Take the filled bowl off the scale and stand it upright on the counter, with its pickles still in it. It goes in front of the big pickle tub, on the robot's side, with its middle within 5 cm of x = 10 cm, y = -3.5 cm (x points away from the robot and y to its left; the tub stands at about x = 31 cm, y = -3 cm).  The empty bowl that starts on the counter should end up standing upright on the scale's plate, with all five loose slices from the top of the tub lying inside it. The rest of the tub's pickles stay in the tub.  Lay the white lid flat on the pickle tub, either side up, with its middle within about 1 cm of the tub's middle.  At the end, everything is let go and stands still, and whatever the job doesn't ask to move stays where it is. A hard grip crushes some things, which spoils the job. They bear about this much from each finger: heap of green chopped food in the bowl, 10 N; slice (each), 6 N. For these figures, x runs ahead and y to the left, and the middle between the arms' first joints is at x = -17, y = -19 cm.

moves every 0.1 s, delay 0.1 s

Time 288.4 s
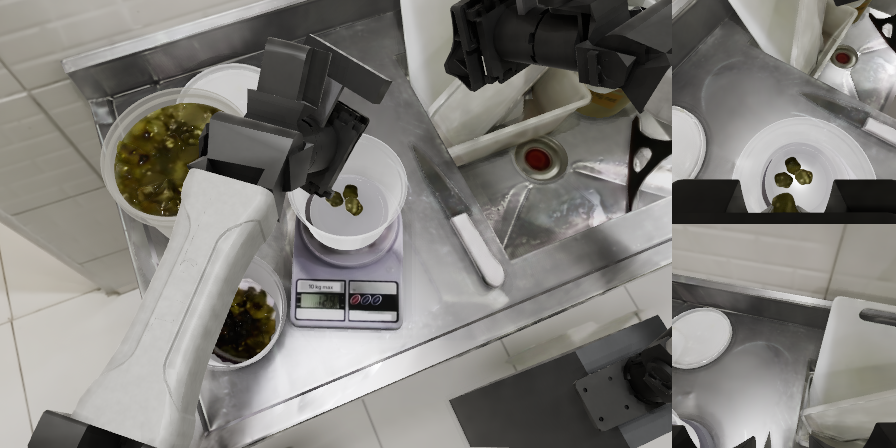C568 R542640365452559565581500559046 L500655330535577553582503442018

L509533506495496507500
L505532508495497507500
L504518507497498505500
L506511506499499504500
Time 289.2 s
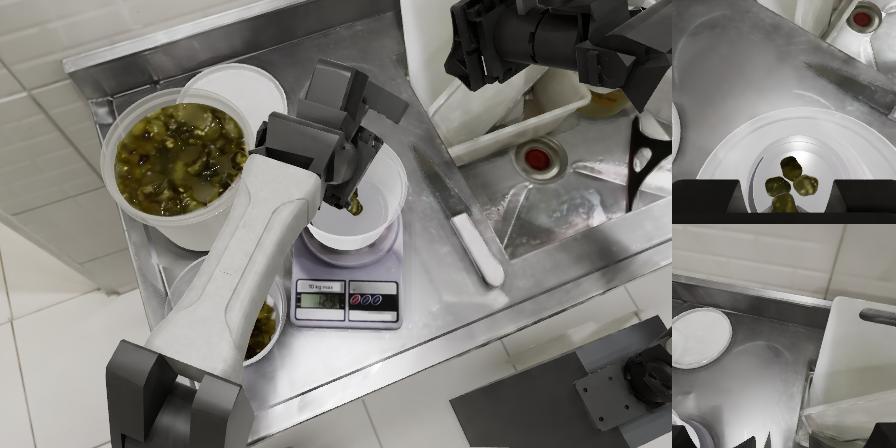C568 R542640365452559565581500559046 L501672331525586544583504445018

L507503505
L508503505501500502500
L508503504501500503500
L508503504
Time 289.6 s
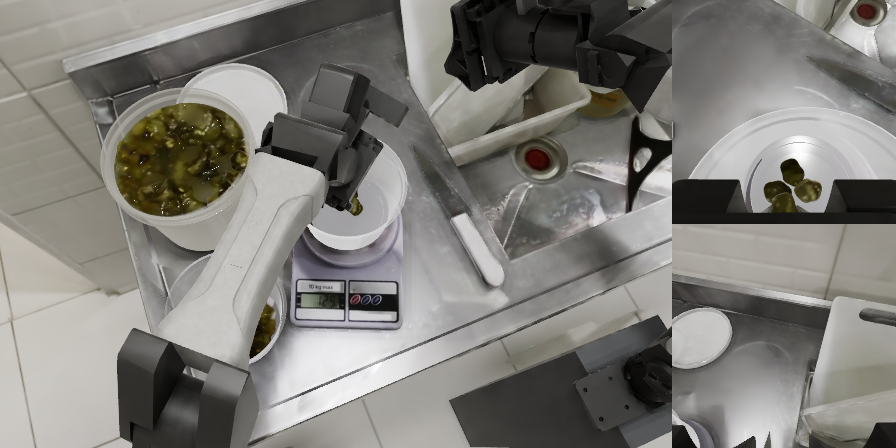C568 R542640365452559565581500559046 L502676332523588542584504445018

L508503504501500502500
L507500504
L506497504
L506495503
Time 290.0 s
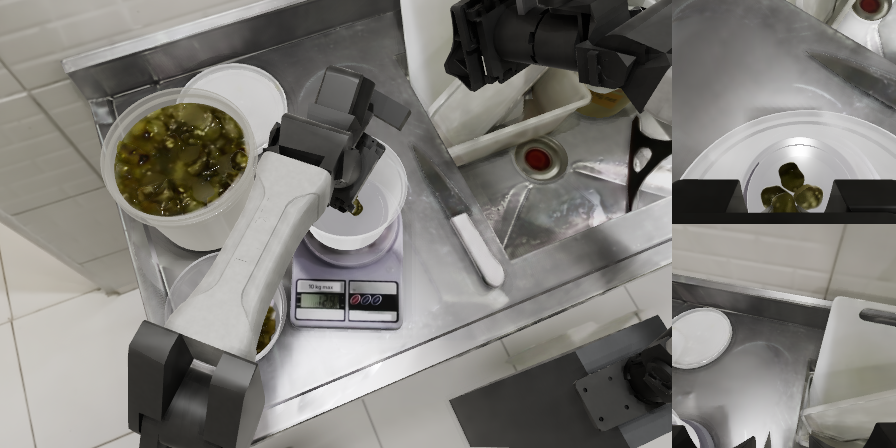C568 R542640365452559565581500559046 L502678332522589541583505445018

L506494503502500501519
L506494503502500501519
L506495502502500501507
L504498501
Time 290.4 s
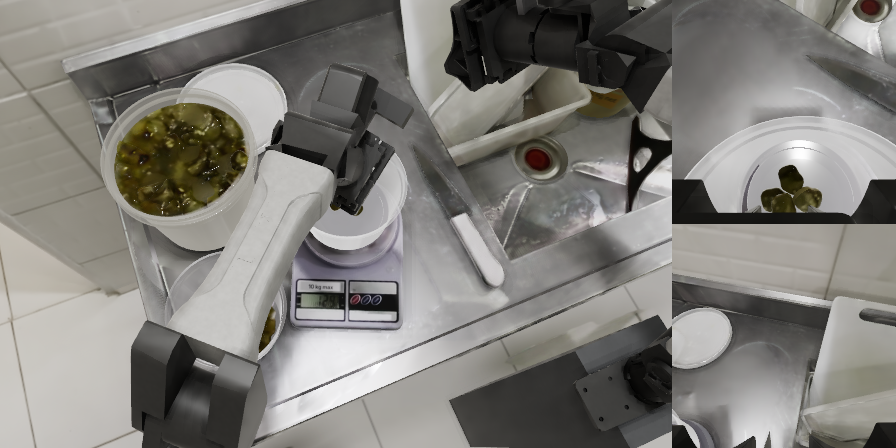C568 R542640365452559565581500559046 L503677333522588542583506445038

hold
hold
hold
hold
